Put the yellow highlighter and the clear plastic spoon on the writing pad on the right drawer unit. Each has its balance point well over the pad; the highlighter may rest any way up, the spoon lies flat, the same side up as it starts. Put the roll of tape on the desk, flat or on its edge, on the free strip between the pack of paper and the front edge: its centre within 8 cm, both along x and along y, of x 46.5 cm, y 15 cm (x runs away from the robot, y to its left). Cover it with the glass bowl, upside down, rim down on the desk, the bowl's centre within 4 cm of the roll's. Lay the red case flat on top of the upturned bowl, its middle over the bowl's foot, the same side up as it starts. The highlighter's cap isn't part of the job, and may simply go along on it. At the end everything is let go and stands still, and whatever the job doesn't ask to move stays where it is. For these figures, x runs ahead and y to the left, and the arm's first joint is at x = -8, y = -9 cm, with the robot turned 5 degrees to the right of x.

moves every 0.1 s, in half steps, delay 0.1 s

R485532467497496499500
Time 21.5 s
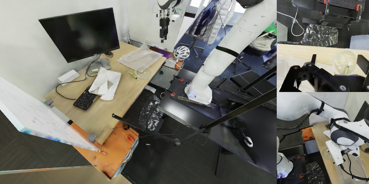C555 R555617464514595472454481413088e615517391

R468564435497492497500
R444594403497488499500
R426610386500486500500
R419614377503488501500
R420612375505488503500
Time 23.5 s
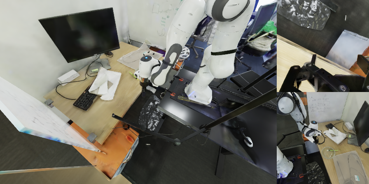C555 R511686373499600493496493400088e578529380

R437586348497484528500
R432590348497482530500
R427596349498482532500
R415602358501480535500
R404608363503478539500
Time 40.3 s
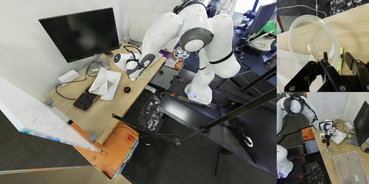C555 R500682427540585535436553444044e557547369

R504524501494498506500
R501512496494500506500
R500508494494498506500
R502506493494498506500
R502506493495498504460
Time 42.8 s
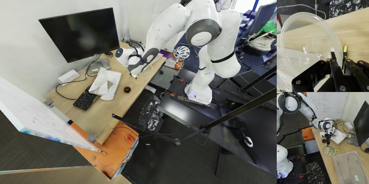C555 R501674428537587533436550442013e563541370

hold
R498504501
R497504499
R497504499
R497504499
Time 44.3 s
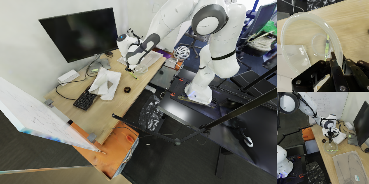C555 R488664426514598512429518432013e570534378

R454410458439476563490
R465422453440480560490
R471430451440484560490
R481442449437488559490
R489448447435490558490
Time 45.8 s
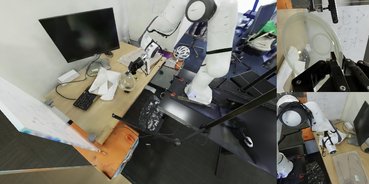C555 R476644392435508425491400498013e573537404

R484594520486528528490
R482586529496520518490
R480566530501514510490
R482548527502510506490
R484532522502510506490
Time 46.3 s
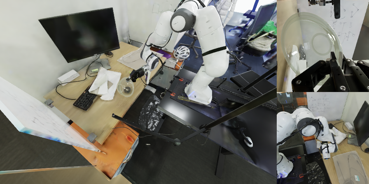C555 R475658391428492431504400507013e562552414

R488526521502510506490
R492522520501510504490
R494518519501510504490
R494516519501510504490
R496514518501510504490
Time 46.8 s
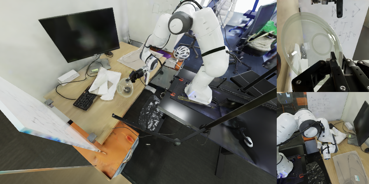C555 R474661391428492431505400507013e561555415

R496514518501510502490
R496514518501510502490
R497512516501508502490
R497510509501506502490
R499506504
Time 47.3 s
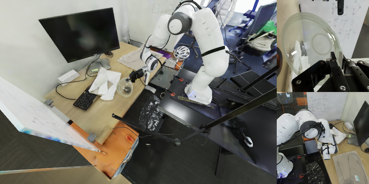C555 R474662393426491433506400507013e560556416

hold
hold
hold
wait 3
R505488503505500496515
R511476507509500495515
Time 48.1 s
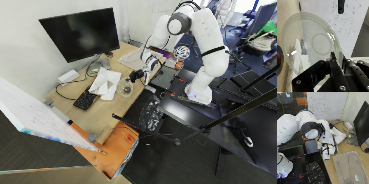C555 R474662394425490434507400507013e561556416

R516478511516500486529
R524488515523500475521
R532510515530500465526
R537522511532498456517
R539534504531498454528
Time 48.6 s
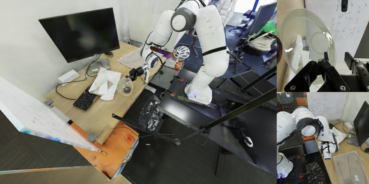C555 R473661397424501435502400497045e563550413

R540544501530498452522
R543554496534498461526
R544560494536496469517
R551568494546490487518
R557574494555482501513
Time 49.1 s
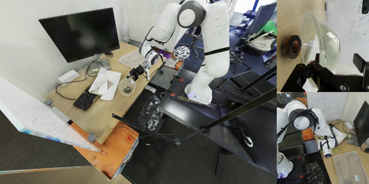C555 R476667397427526437484404479080e566543406

R562580496569474517500
R565582499577466529500
R564584502584460537500
R561586505588456542500
R556584511592454541500
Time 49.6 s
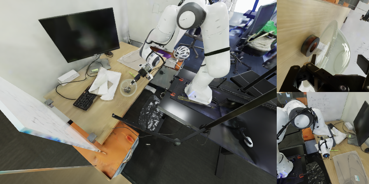C555 R484678395432539438508420441088e565543403

R552580518593452539500
R549574526592452530500
R547566533592450522500
R547556539586454511500
R547546541581456503500
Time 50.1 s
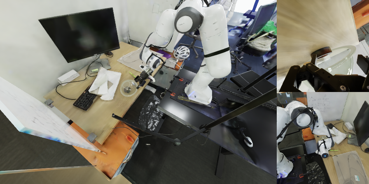C555 R491691397438555443545465418088e562545400

R546534542570464489500
R545520540561470480500
R541508535547480476500
R538498532537488477500
R537488534525496485500
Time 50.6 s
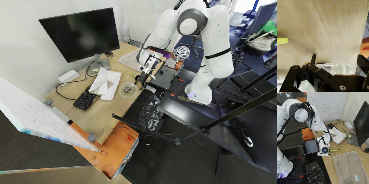C555 R496698401452576455560491421088e561543392

R543482540515500489500
R549468545510502492500
R552454548509502495500
R552442542506504494500
R552434535506504492500
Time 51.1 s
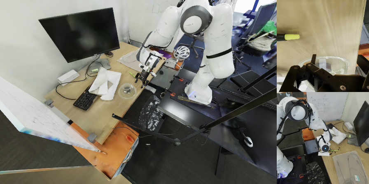C555 R499695406455579459562495422088e564540391

R546448525505504490500
R538464519506504492500
R532480515506504492500
R530492515506502492500
R528498516506502492500
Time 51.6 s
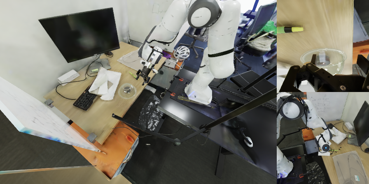C555 R502687407455579459562495422088e570535391

R527500516506502492500
R522496514506504494500
R514494510
R506494504
R502496499
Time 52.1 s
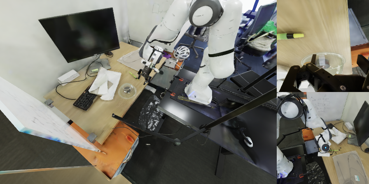C555 R505687409457582462560495421088e571534391

hold
hold
R499504498
R497504499
R498504501
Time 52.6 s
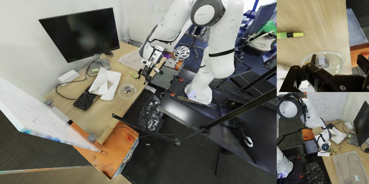C555 R505687409457582462560495420088e572533390

R499504503
R499504503
R499504503
R498504501
R498504501
R498484488499498496500
R498464475497496492500
R503446457499492484500
R506430441501490478500
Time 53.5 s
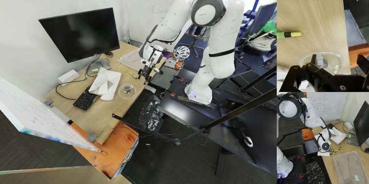C555 R506686408461583461561492421088e573532389

R512424429506490475500
R520424422510490473500
R526432420515490474500
R528440421519490475500
R529452423523490475500
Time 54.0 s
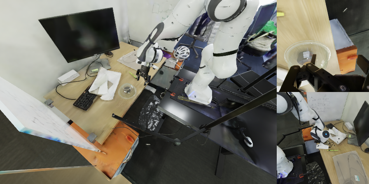C555 R506675395480591464566485426088e582526383

R528460425527490478500
R524474427530488484500
R522484427534488487500
R520506426535488492500
R518526422539488496500
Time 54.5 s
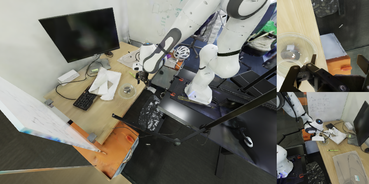C555 R508670381495598482570491429088e590522377

R507556407537484504500
R494582392537480511500
R474608384530476520500
R461628382523474526500
R451642384512472530500
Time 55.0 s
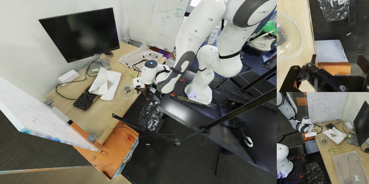C555 R508679359488599503578511439088e584527365

R441650385502470531500
R440660383487476525500
R442668384476480516500
R447674385462488506500
R446674383451490499500
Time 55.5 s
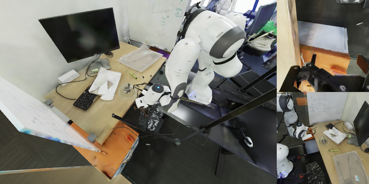C555 R502702334470595495585524453088e564547352

R441658380444496496500
R436640378439500495500e382708640
R433614387446502497500e418692620
R434594398455504498500
R437570407466504499500
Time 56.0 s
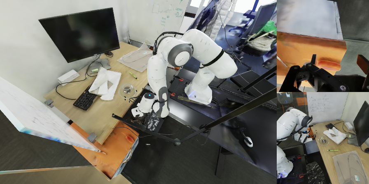C555 R495726314475590464588506453088e543576369

R444550409475502500500
R458532436485502499500
R470522461493500498500
R480514485
R486510496
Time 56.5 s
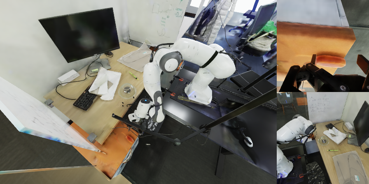C555 R489733301473584453588501452088e539592375

R492510501
R494510500
R496508499
R498506501
hold
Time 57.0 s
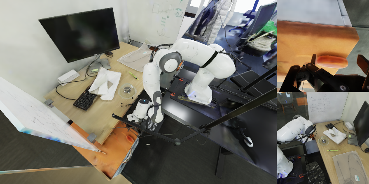C555 R487734301474585453588501452088e539593375

hold
hold
hold
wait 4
R492506488496498499500
R482512477491498497500
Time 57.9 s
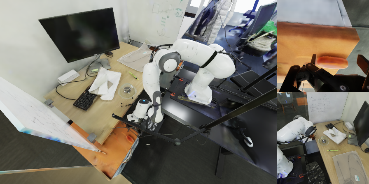C555 R488734301475584453588500452088e539594376

R473514471490496501500
R467516471490496508500
R471520470492496509500
R476522466496496508500
R479520463
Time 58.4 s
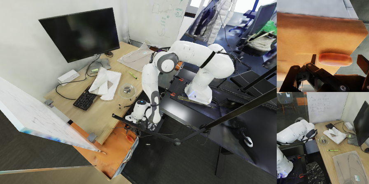C555 R484735296475582448588498453088e539600379

R479520463
R483518461
R485516461
R488514470
R492512482
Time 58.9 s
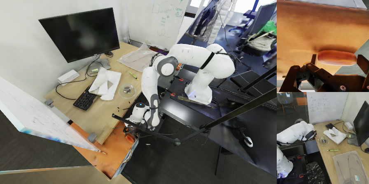C555 R481737290474581447589499455088e539604376

R495510491
R496508495
R497506497503502501460
R499506496503500501460
R498502494503500501460
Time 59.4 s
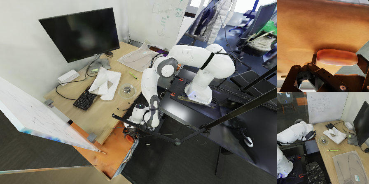C555 R480738289474581447589499454085e539605375

R499498496503498501460
R504486505503498501460
R508474512503498501460
R512464542
R517456570
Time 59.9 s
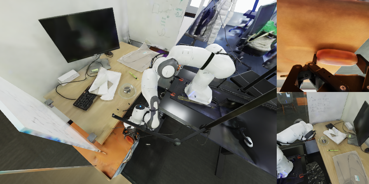C555 R480737288474581447589499454084e539605374

R517458570
R517464558
R520470535
R520476516
R520478508
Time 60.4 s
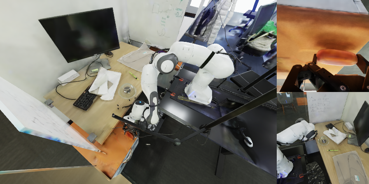C555 R480735295474581448589499454084e539601379

R515478508
R514482510
R510488511
R507494508
R504498505
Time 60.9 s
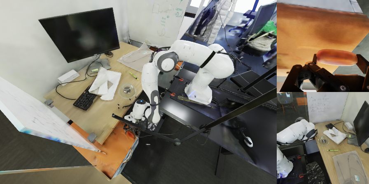C555 R482732296474581448589500455084e539598380

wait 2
R497502497
R497502497
R497502497
R497502497
R497502497
R497502497
R497502497
R508470512497508497490
R520440529496512493490
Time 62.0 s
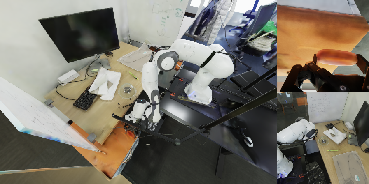C555 R483731297474581448589500455084e539596381

R535402560494520489490
R546372586495526485490
R548350606497528486490
R549340616500528487490
R543340623503528491490
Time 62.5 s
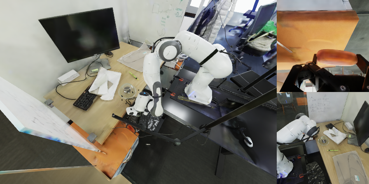C555 R484715307469579447582495443084e541583388

R534346626506530494490
R519358633509532497490
R508368637512534498490
R495380643513534500490
R487388645511536503490
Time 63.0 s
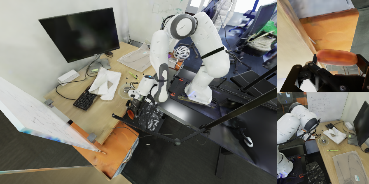C555 R483690330459580456569496428084e552557397

R480400650511538503490
R478410651509538501490
R479426652508540499490
R478440655506542498490
R484466659503544495490
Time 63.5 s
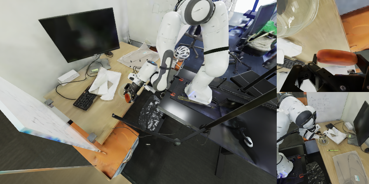C555 R475673358446579471550502413084e565542401

R487488664499544492490
R492518654498542488490
R494538641496540489490
R493550593497526491490
R490556546496514495490
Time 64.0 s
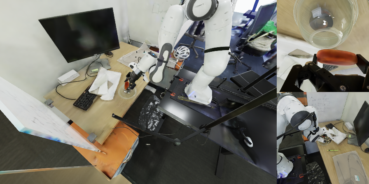C555 R472672388442580486525502403084e570539406

R488552515497506497490
R486544503
R485530501
R485518501
R486512503
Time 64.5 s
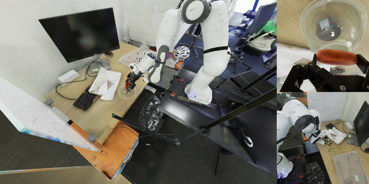C555 R473678391443581487521499402084e567543409

R489508504
R489508504
R491510503
R492510503
R494508502
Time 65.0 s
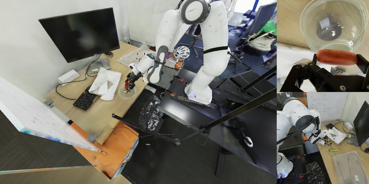C555 R472679391443581488520499402083e566544409

R496506501
hold
hold
hold
hold
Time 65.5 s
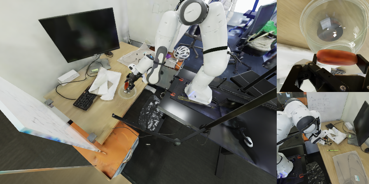C555 R471680391443581488521500402084e565545409

hold
R502498499500500500514
R502496499500500500505
R501492502500500500505
R499486503
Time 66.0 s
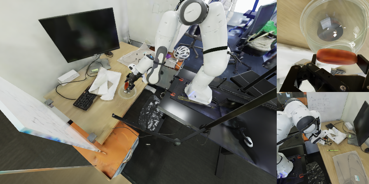C555 R471680391443581488521500402087e565545409

R497474505503500501500
R499462504
R499448504504502499500
R501438502506502498500
R506428494506502494500
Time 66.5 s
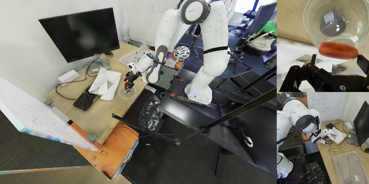C555 R468676393441580489520502402088e567543407

R513422487505502490500
R534434449501504478500
R552450415497508467500
R575486372492512458490
R587512344489516453490
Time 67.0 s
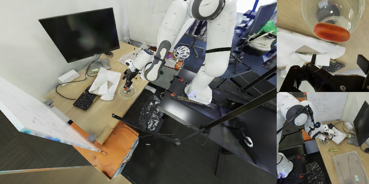C555 R468667386447584491520503402087e572535397

R594546346489522455483
R592570360490526457492
R586598385496530461484
R580618404499532465492
R568642420506532473483
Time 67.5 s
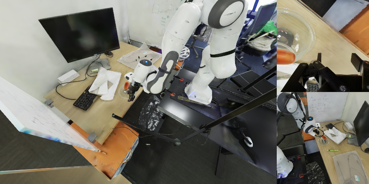C555 R482676357468594491509494401064e572533374

R556660429512532479491
R532676439518530492489
R509682446525528504500
R477680455527522525500
R450676464530516539500
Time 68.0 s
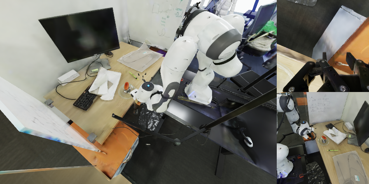C555 R492702342475597504493502400048e566549347

R420654468525508551500
R399634468519502557500
R380604464511496558500
R372582463503494558500
R363552457495494554500
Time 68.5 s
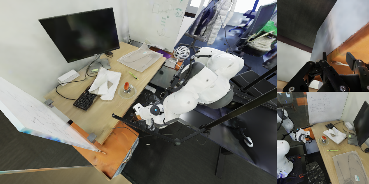C555 R480723333446583516490513401048e570584317

R362530453488494552500
R382518461486496540500
R404514473485498530500
R439516489489502518500
R465518501491504509500e497550511
